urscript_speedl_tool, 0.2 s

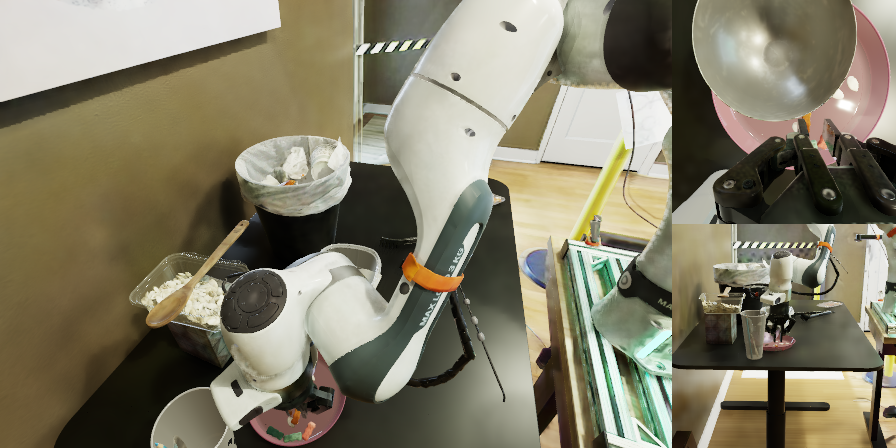R -89 600 273, 1 99 13, 99 1 -15, 23. Camera 642, -2 60 80, 100 4 0

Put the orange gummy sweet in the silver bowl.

speedl(in_tool([0.003, 0.002, 0.010, -0.02, -0.01, 0.00]), a=5)
rq_move(188)
